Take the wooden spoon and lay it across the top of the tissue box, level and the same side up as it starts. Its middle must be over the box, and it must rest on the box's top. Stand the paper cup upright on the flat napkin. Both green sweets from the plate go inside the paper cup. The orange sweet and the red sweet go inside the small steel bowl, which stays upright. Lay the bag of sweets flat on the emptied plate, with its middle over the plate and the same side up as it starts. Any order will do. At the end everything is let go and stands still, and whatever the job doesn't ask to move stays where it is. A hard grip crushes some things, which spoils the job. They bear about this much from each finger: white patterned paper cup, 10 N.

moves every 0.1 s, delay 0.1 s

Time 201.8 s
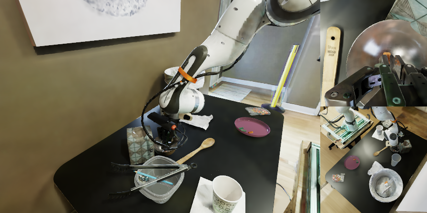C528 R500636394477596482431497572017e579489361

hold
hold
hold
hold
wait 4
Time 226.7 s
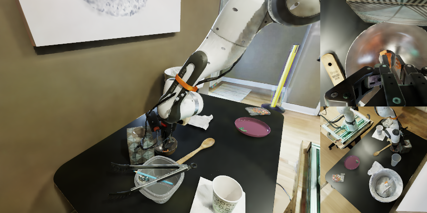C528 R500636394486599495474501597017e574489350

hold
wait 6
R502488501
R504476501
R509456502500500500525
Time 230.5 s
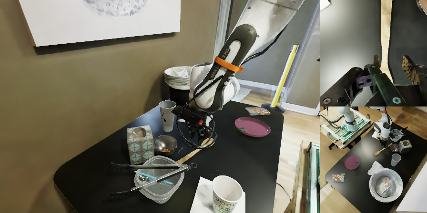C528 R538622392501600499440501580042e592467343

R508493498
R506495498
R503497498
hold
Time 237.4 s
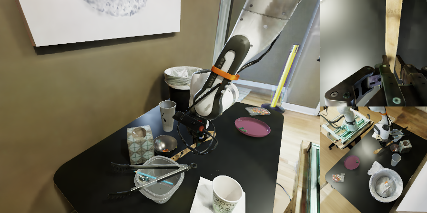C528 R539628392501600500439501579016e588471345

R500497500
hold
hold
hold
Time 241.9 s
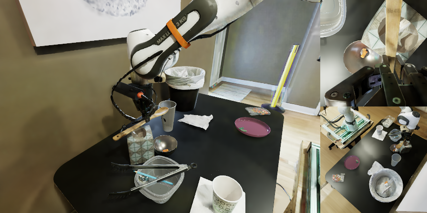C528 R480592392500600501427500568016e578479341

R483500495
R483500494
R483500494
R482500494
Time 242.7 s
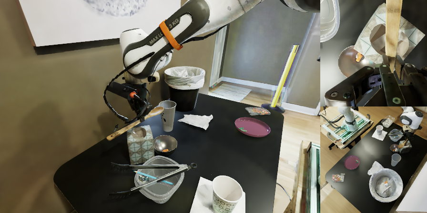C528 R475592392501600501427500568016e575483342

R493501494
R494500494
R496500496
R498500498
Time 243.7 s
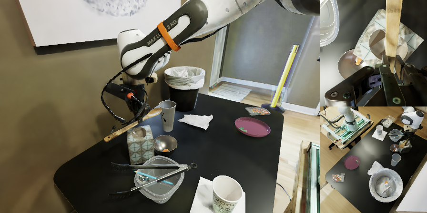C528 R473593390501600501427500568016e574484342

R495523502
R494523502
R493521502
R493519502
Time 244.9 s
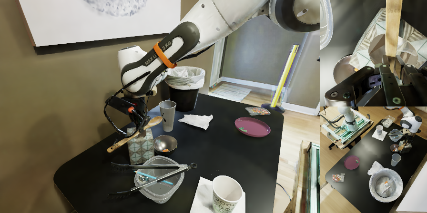C528 R473606390503600501427502568016e570490343

R495505502
R495503502
R495501502
R495501502
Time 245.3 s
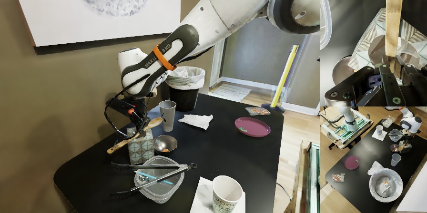C528 R473607391502600501427501568016e570491343

R496501501
R498501501
R499501500500499500517
R500500499500498500517
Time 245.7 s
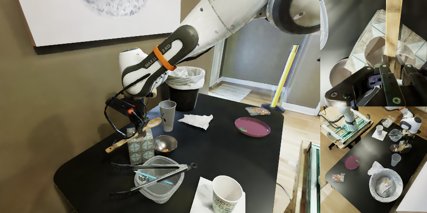C528 R472607391500600500428500569016e570491344

R501500499500498500517
R501500500500498500508
R501500500
hold
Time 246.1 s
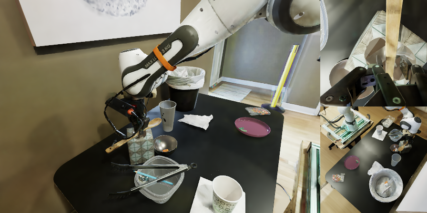C528 R471607391500600500427500568033e570491344

hold
hold
hold
hold
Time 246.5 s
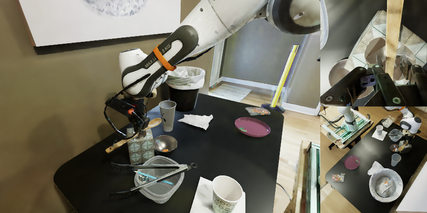C528 R472607391500600500426500568033e570491344

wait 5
R501488500
R501476500
R506459501
R511446502500499499500
R527449504500495498500
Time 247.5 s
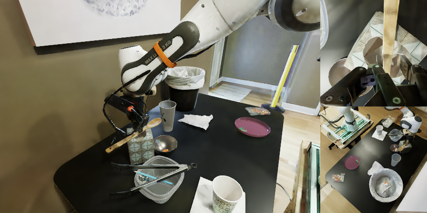C528 R471601391498600500426499568033e572488343

R542458506500491498500
R554470507500489497500
R549481505500491497500
R550487505500489498500
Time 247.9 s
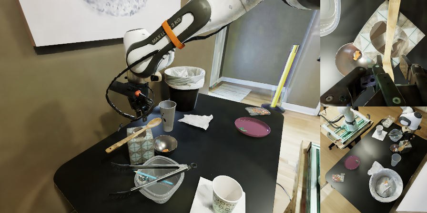C528 R480591394499600499421500561033e578480343

R550492506501485499500
R552494507502483499500
R555498509502481500500
R555501510501481500500
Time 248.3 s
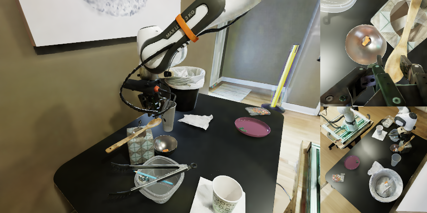C528 R492591398500600499413501549033e585473344

R554503510501481500500
R553505510501481500500
R552506510501480500500
R551506510501480500500
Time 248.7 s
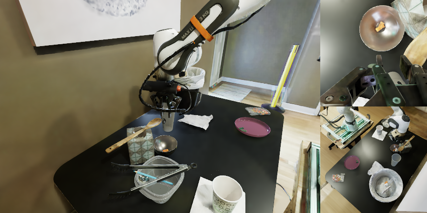C528 R506594402500600499405501531033e591469345

R551506511501480500500
R551506511501480500500
R550506511502480501500
R549507511502480501500
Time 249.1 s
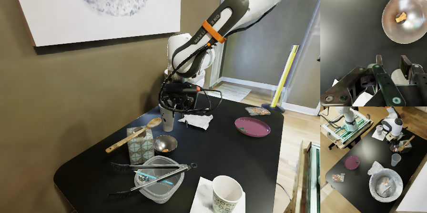C528 R520598407501600499401501513033e596466347

R549507511502480501500
R549507511501480500500
R549506511501480500500
R548506511501480500500
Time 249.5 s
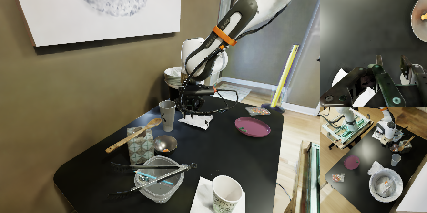C528 R534603412500600499400500493033e601464349

R548506511502480500500
R548506511502480500500
R548507510501480500500
R547507510501480501500
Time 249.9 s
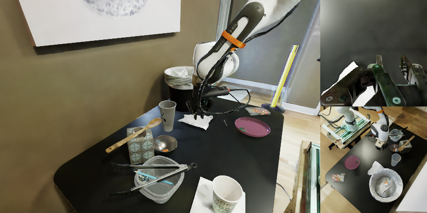C528 R548607416501600499403500474033e605463351

R543506510501482501500
R539504509501483501500
R536503507501484501500
R533503506501485501500
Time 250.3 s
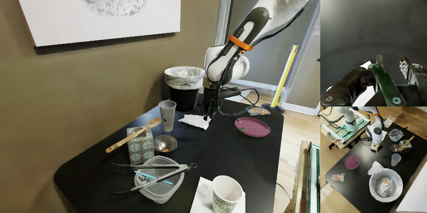C528 R560610420501600499409500458033e609462354

R533503506501485501500
R533504506501485501500
R534504507501485501500
R534504507501485501500
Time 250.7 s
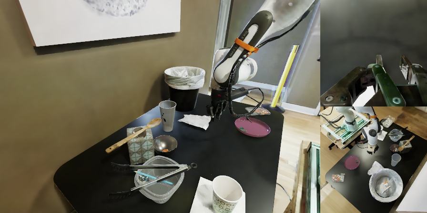C528 R570613422501600499417500445033e611462356

R534505507501486501500
R533505508501486501500
R533506508501486501500
R533507508501485501500
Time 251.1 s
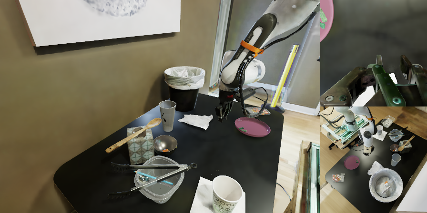C528 R581616424500600499425499434033e615462359

R533508508501485500500
R532509508501485500500
R532511509501485500500
R533512510502485500500
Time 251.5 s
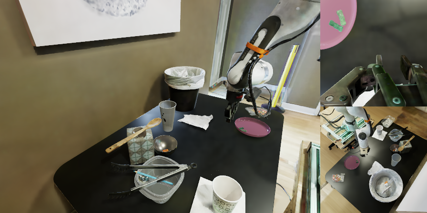C528 R591618426500600499436499424033e618463361

R533512510502486500500
R534512510501487500500
R531511510501489500500
R528510510501491500500
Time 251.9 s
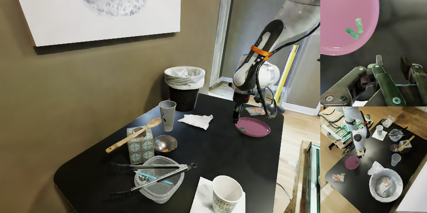C528 R601621429500600499445499416033e621464364

R525509509501493500500
R522509508501494500500
R514506507501496500500
R512506507501497500500
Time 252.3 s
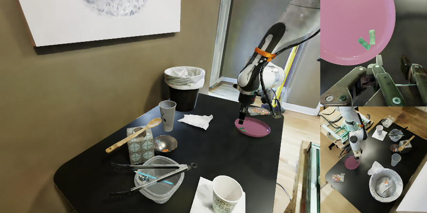C528 R609624430500600499450499414033e624465367

R511505507501497500500
R509504507502497500500
R509504507
R509504507
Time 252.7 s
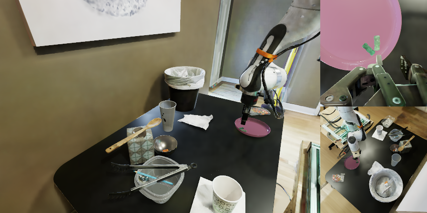C528 R612625431499600499451499413033e625466368

R509504506
R509504506
R509504506
R507503506
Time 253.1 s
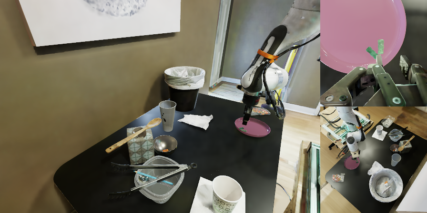C528 R614626431499600499451499413033e626466369

R505502506
R502502506
R501501506
R500501505
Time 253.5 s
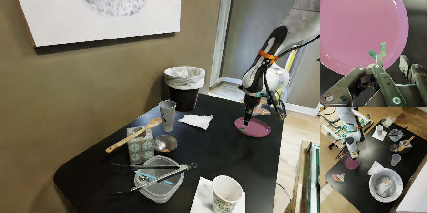C528 R615626432499600499451499413033e627466370

R501501505
R501501505
R501501504
R500501503
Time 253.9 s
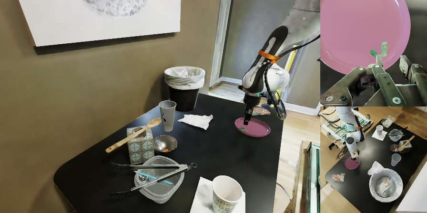C528 R616626433500600500453500412033e627467370

R499501502
hold
hold
hold
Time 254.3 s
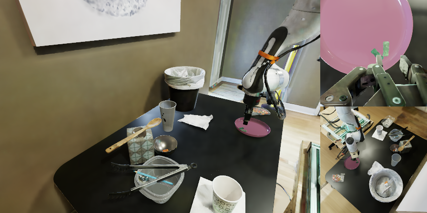C528 R615626433500600500453500412033e627467370

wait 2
R506504496500503500500
R511509493500505500500
R514516492500507500500
R515520490499509500500
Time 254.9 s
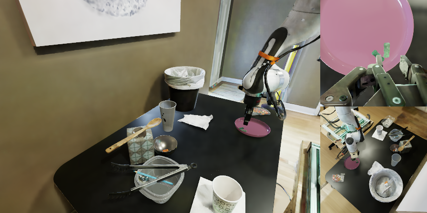C528 R617628433500600501450500413033e628468372

R511522491499507500500
R507522493500506500500
R503519496500504500500
R501517497
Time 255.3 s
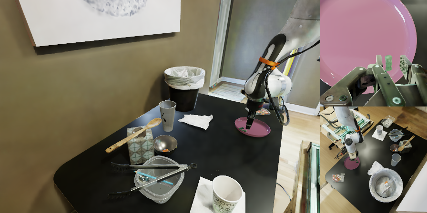C528 R620634431500600500446500416033e628471376

R500515499
R500514501
R497511503
R494509505
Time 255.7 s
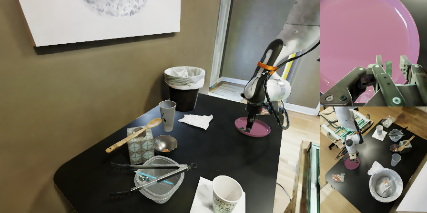C528 R620638430500600500446500416033e627474379

R492506506
R491505506
R493503505
R495502502
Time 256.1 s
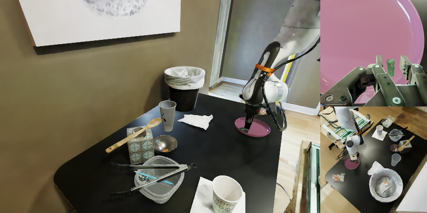C528 R619640432500600500446500416033e627476380

R497501501
R498501499
R498500499
R498500499
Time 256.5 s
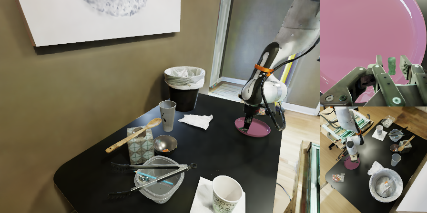C528 R618640432500600500445500416033e627476381

R498500499
hold
R501500500500500499474
R503500500500500499474
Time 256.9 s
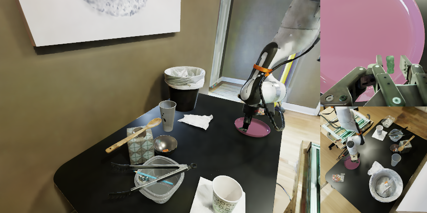C528 R617640432500600500444500417029e626476380

R503500500500500500478
R502500500500500500488
hold
hold
